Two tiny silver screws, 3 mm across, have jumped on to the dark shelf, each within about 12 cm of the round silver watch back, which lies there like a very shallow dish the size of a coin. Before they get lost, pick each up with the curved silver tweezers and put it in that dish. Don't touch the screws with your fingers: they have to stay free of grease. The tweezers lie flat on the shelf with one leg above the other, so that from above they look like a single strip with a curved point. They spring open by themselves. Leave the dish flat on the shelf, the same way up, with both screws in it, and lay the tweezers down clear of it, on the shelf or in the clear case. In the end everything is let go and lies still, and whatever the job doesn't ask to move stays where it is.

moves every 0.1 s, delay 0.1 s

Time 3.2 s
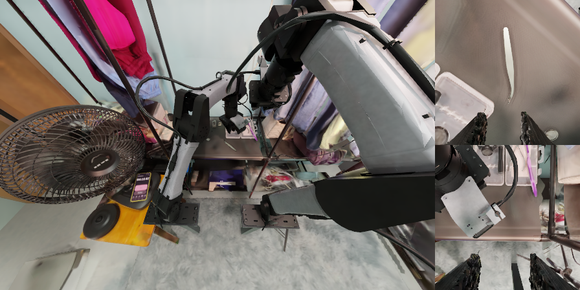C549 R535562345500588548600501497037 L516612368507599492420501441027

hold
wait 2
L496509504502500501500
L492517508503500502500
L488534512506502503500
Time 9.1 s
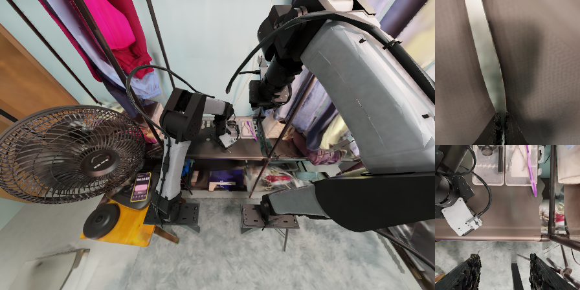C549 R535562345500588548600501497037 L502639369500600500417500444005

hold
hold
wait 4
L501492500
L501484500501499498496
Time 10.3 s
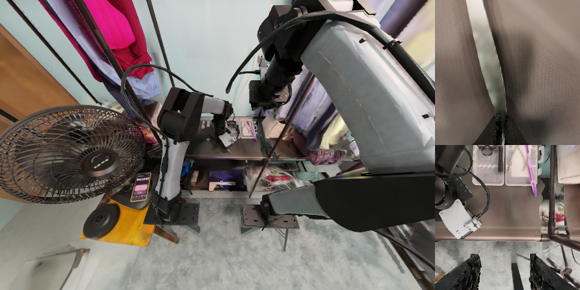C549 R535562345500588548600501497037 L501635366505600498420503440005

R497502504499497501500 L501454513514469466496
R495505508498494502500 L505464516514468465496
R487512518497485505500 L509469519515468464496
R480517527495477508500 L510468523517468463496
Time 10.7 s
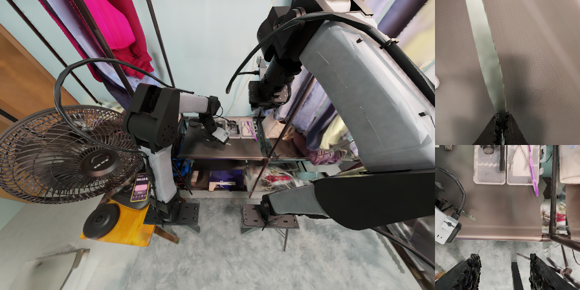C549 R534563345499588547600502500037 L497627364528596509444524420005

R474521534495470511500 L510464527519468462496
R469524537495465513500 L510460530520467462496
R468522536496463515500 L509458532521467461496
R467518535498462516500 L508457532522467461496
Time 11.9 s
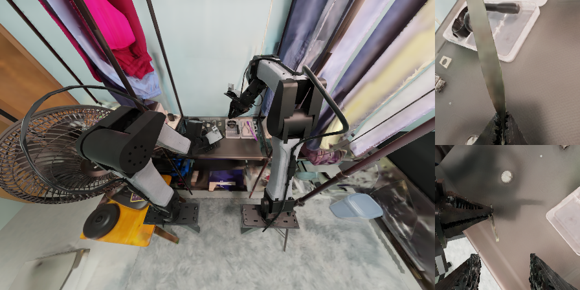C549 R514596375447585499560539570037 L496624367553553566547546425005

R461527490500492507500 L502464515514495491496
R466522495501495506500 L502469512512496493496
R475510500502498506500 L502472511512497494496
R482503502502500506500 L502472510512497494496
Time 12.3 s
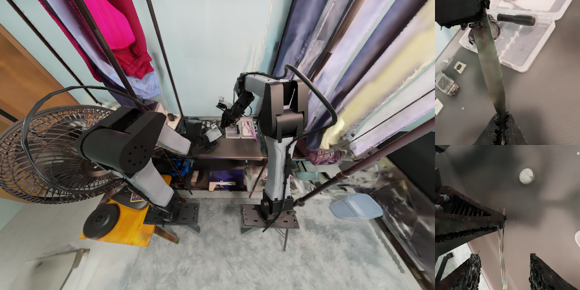C549 R505608372445583491551542575037 L496621369553548570552547428005

R487499500500501505500 L502473510511498494496
R489497497499501505500 L502476508510498495496
R490495495499500504500 L502478507509499496496
R491495493498500504500 L501482505507499498496
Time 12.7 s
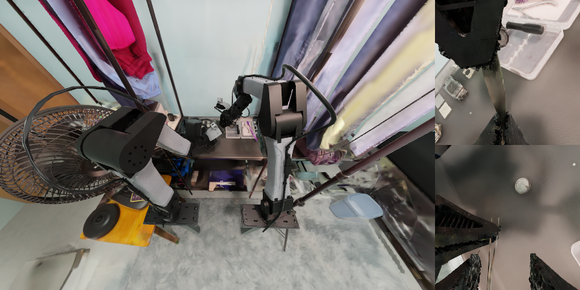C549 R503610373444583494551540576037 L496619371553543573555548432005

R491494493498500504500 L501486504506500499496
R491493493498500504500 L500491502504500499496
R493493494498500504500 L500497501
R495493495499500503500
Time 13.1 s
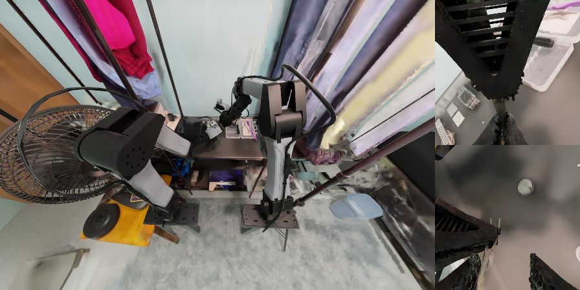C549 R502610373443582493551541575037 L497614372553538576556551435005

R498493497 L500502499
R500495497 L500502499
R500496498 L500502499
R501498498 L500502499
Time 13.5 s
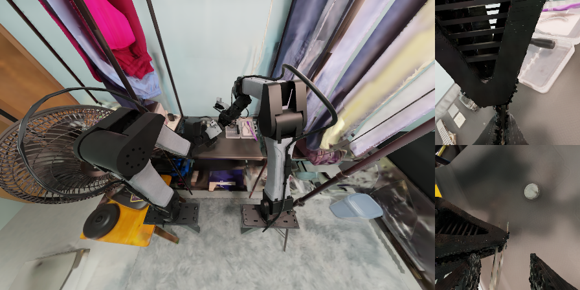C549 R501609372441580493550543575037 L497614372553537576556551435005

L500502499
R501501499 L500502499
R501501498 L500502500
R501501498
R501501499
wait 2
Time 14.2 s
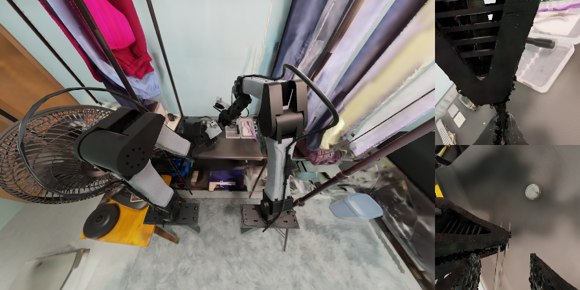C549 R501608372441580493550543575037 L497614372553537576556551435005

hold
hold
hold
R499503500501500498490 L500501500
R497505500502500497490 L500500500
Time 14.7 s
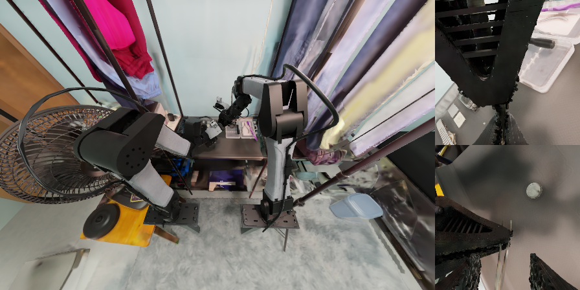C549 R501608372441580493550544575035 L497614372553537576556551435005

R496506500502500496494
R496507501503500495493
R497507504505501494493
R499506506506501494500 L500498501
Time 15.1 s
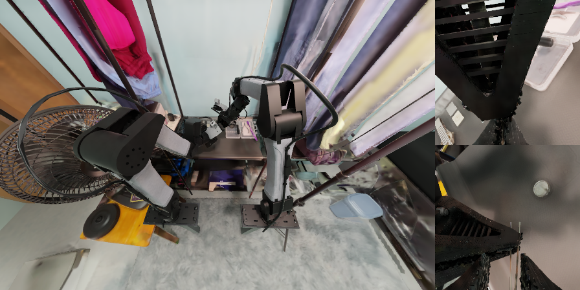C549 R499610370442581490550545574023 L497615372553538576556551435005

R500504507506501495500 L500497501
R501502507505501497500 L500496501
R502502507505501497500 L500496501
R502502507504501498500 L500496501
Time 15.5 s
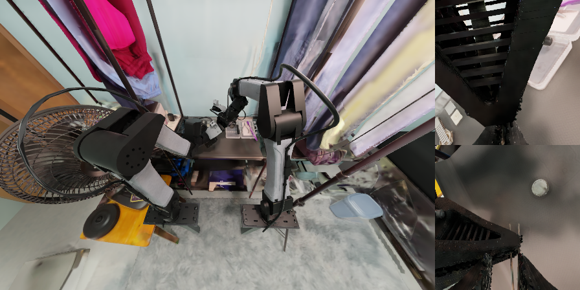C549 R498611369444582491551543575021 L497615371553539575556551434005

R502501507505501498500 L500496501
R502501506504501498500 L500496501
R501500505503500498500 L501497501
R500500504 L500498501
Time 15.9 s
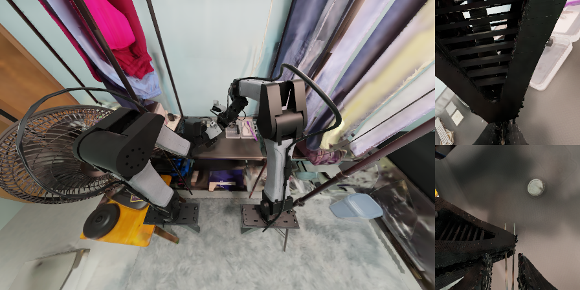C549 R499611370445583494552540575021 L497615371553538576556551435005

R500500502
hold
hold
hold
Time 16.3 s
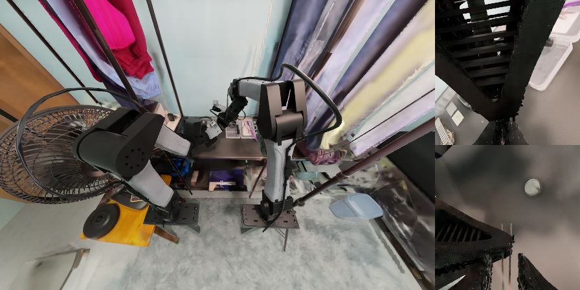C549 R499611370446584494553539576021 L497615371553538576556551435005

hold
hold
hold
hold
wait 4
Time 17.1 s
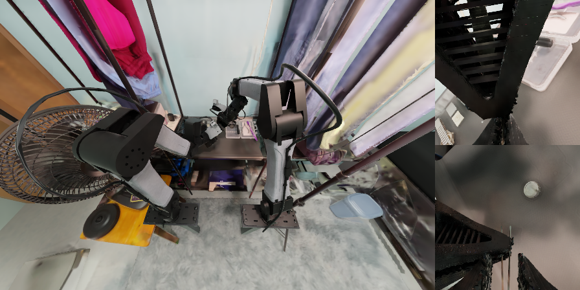C549 R499611371446584495552538576021 L497614372553538575556551435005

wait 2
R500502500500500500487
R500502500500500500487
R500502500499500500494
hold
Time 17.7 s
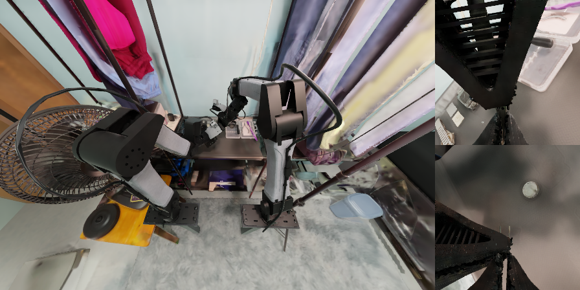C549 R499611371446584496553538576006 L497614372553538575556551435005

hold
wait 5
L500500500500500500518
L500500500500500500518
L500500500500500500514
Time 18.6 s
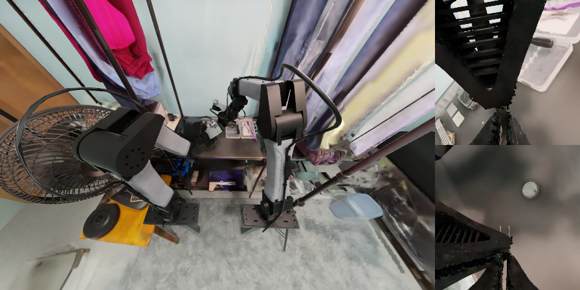C549 R499611371446584495553538576006 L497614372553538576556551435014

hold
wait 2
L497497497
L493494493
L488482484500498499500
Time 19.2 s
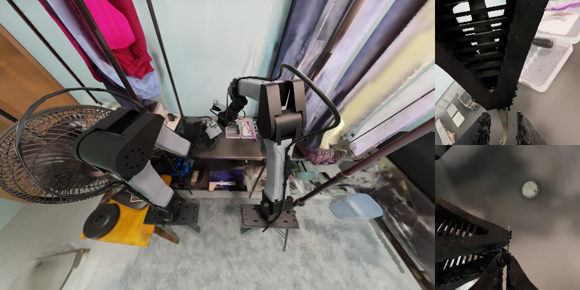C549 R499611371446584495553538576006 L497613372554537576556551435021

L482475475499497499500
L475466469498493497500
R501501499 L471462467496490495500
R501502500503504499500 L466473466489485493528
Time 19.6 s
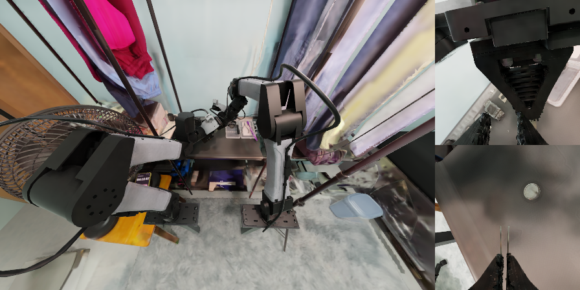C549 R499611371445584495552539576006 L493595367554526580559556442022

R501503502505507499500 L460485467483481492528
R499505504512515499500 L453493469478477491540
R497498511521522498500 L449491470477474489540
R494490518529528498500 L446493466477472488533
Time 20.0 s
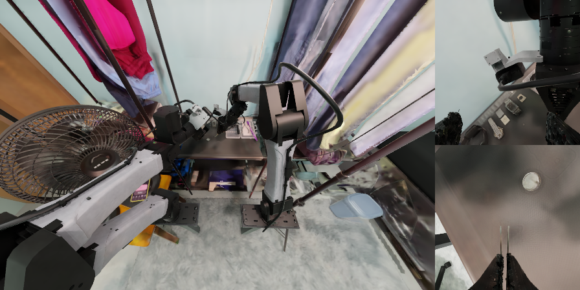C549 R499616369446584495556541572006 L485580357548521586569551449061

R492485530535532498500 L444499461476471487513
R492489536537535498500 L444510456474471488500
R494492538537538499500 L446515453473471487500
R495493539537538500500 L454521455475474489500
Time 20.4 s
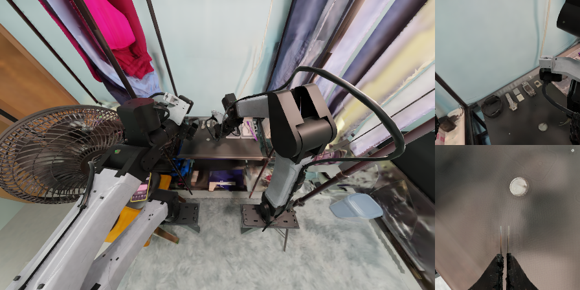C549 R496621366454585526575521563006 L469566344527524593587536466093

R497489539537538501500 L461525458477476490500
R499486539535534502500 L471529468479482492500
R501485537532530503500 L478527475483485494500
R505486533526523504500 L484523485487489496500
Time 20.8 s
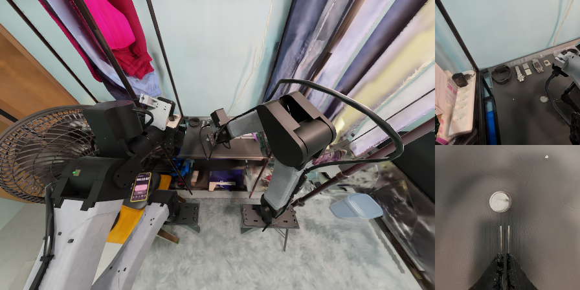C549 R492628369468578554589505545006 L459566333513534593595524478093

R508492526520518503500 L490518490490492497500
R509490520515513503500 L492513494493494498500
R507486516512510502500 L493510495495494498500
R505485514511508502500 L493509496495495498500
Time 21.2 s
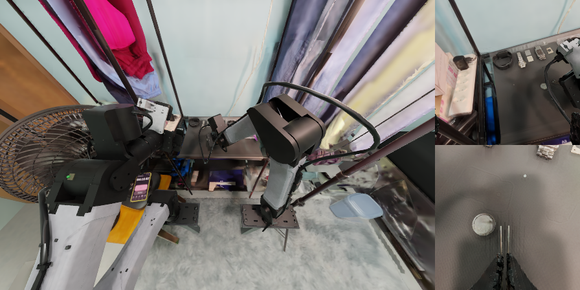C549 R492630373474571566594501535006 L458569331510539591596521481093

R505486511510507502500 L493508497496495499500
R504487510509506502500 L495507497496496499500
R504488509508506501500 L496504499498497499500
R504489508507505501500 L498502499
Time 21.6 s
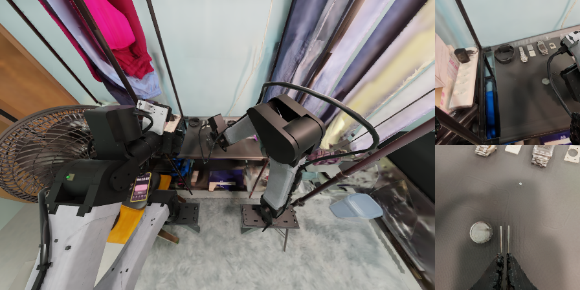C549 R492629374475569568594501533006 L457571330507542590597520483093

R503490507506504501500
R502493505504502501500
R501494503503501501500
R500496502
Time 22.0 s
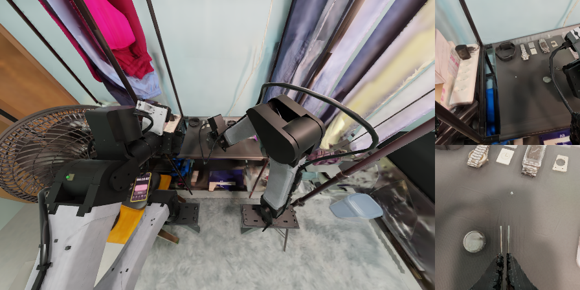C549 R493627376478565573596500529006 L456571330506543590597519485093

R500497501
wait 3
R500499505
R500499511
R498499522
R495500530
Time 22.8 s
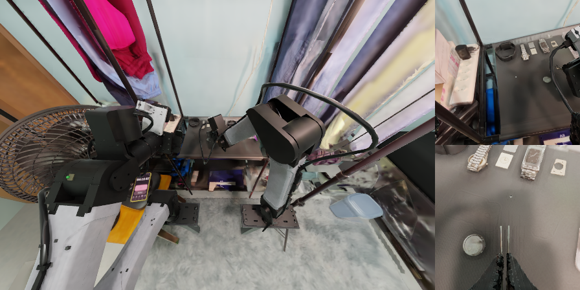C549 R493626377478564574596500529006 L456571330506543590597519485093

R495501528
R495506524
R494509520498497499500
R494510521497497498500
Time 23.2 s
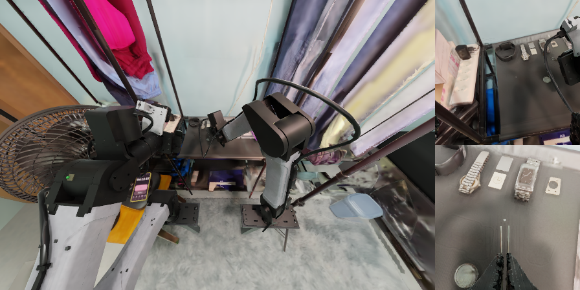C549 R492626384479562576597501526006 L456571330506543590597519485093

R495508516497497498500
R496510512497496498500
R497514508497496498500
R498518508496496498500
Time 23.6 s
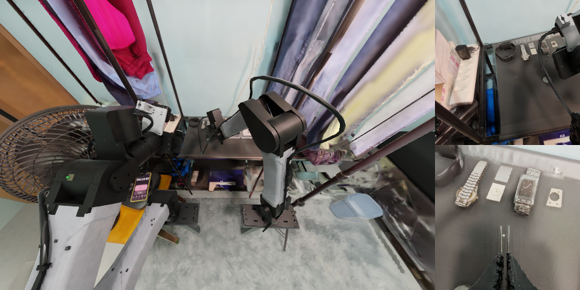C549 R491626389480562576597500526006 L456571330506543590597519485093

R498517508497496499500
R496511509498496500500
R495508509500496500500
R494507508500496500500
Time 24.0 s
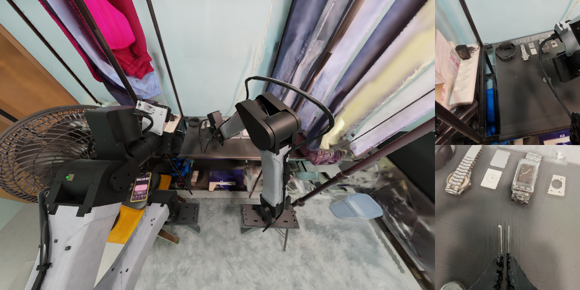C549 R492631389481565574597499525006 L456571330506543590597519485093

R495506508500496501500
R495504508500496501500
R495503507500496501500
R495503507500497500500
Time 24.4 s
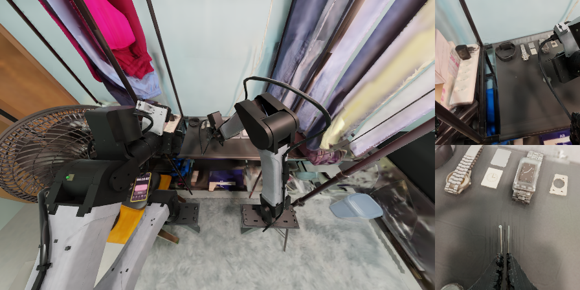C549 R492632389480564574597500526006 L456571330506543590597519485093

R496504507500497500500
R496504507500497500500
R496503506500497500500
R497500504
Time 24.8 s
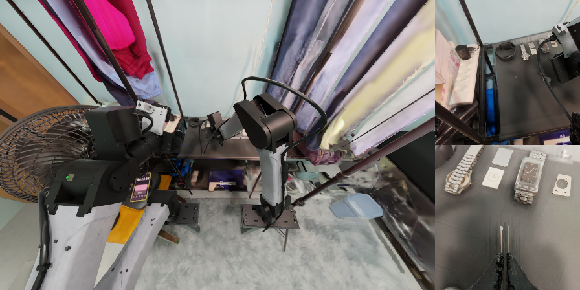C549 R492632390480564574596500527006 L456571330506543590597519485093

R497498503
R498498501
hold
hold
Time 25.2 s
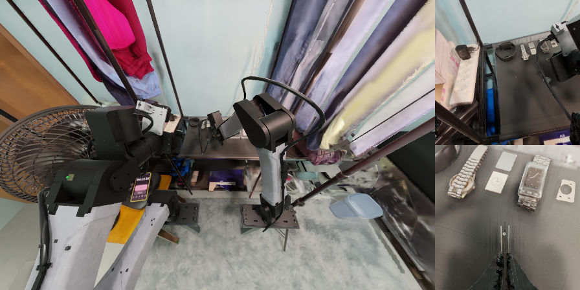C549 R491632391478564574596500529006 L456571330506543590597519485093

hold
R501503500
R501505499
R501507499
R501508499
R501509499
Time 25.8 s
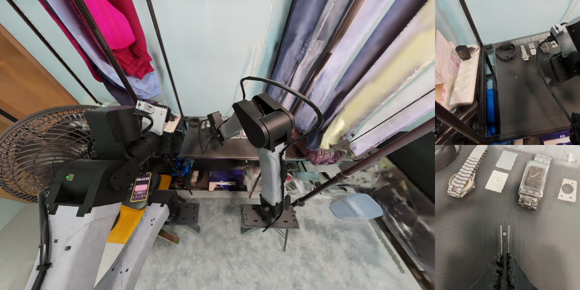C549 R491633391478564574596500529006 L456571330506543590597519485093

R502509498
R502507498
R502505497
R502505497
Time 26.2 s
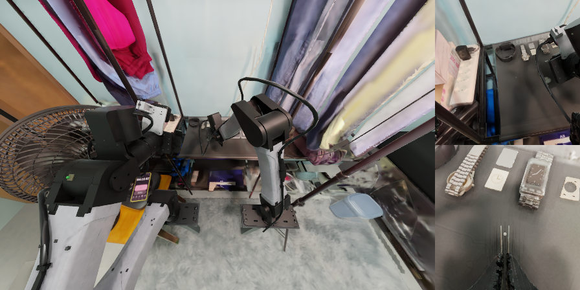C549 R490634391478563574596500529006 L456571330506543590597519485093

R502505496
R503505496
R503505496
R502506496
R503506496
R503506496
R502505496
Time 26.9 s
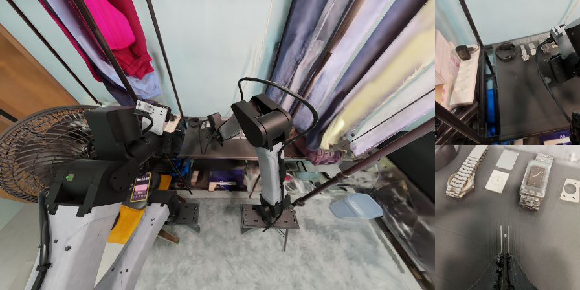C549 R490634391478563574596500529006 L456571330506543590597519485093

R502504497
R501502499
hold
hold
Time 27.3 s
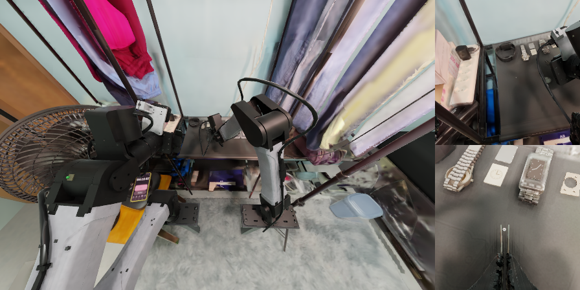C549 R491635391478564574596500529006 L456571330506543590597519485093

hold
R500501500499500500495
R500501500500500500495
R500500500500500500504
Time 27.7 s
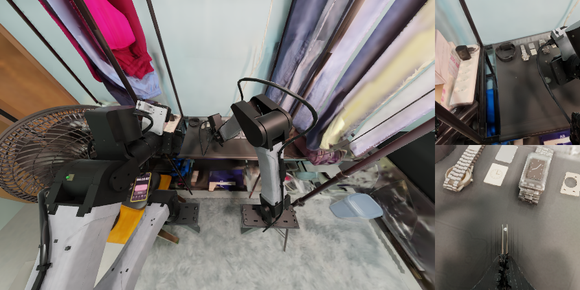C549 R491635391478564574596500529003 L456571330506543590597519485093

R500500500500500500505
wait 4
R500496501
R499492502501500501500
R495479501503499502500
R491466500505498503500
R488460487504495502500
R485454474503493502500
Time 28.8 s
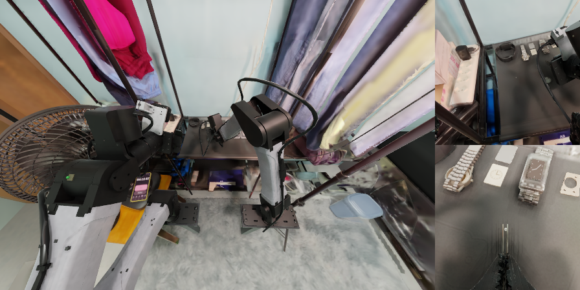C549 R491635391478564574596500529004 L456571330506543590597519485093

R485454466501491501500
R485474464499491500500
R488494467498492498500
R494508470496494497500
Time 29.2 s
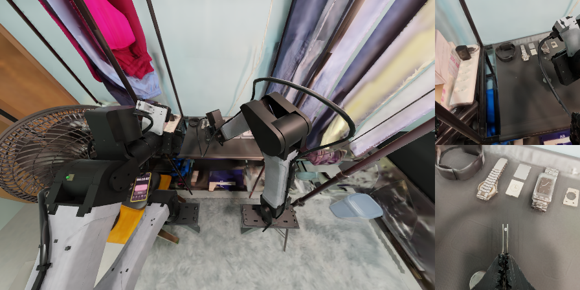C549 R488625383473562574594501534004 L456571330506543590597519485093

R494507475497495497500
R493499482499495499500
R492493487501496500500
R493492491502496501500
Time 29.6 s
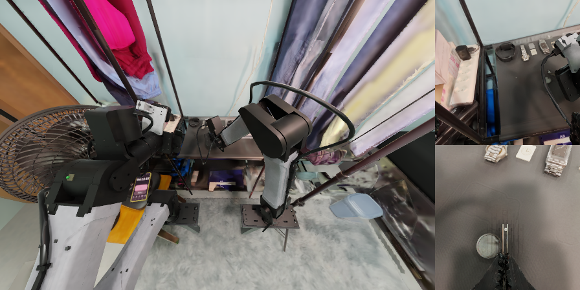C549 R489632376473567569593500537004 L456571330506543590597519485093

R492491495503497501500
R492491497504497502500
R491492498504497502500
R491495498504497502500
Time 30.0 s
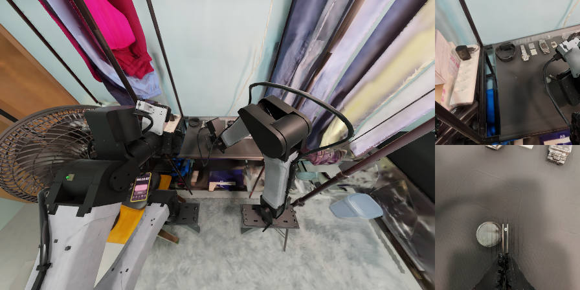C549 R489633375473568568593500537004 L456571330506543590597519485093

R491495498504497502500
R491495498503497501500
R491495498502497501500
R491495498502497501500
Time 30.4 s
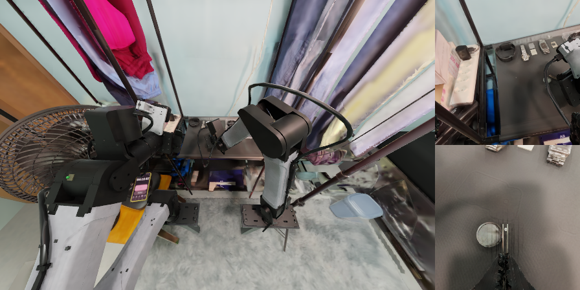C549 R489633375472567569593500537004 L456571330506543590597519485093

R491495498502497501500
R491495498502497501500
R493496498502498500500
R496497499
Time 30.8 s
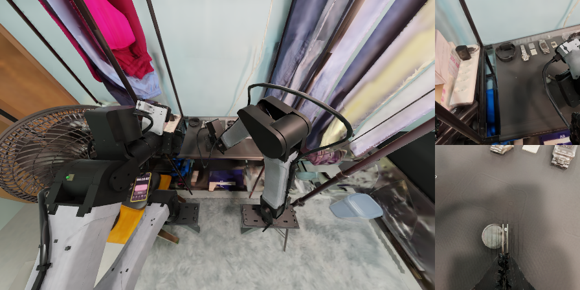C549 R488633374471566569592500539004 L456571330506543590597519485093

R499497500
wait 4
R500501499
R500503499
R500504498
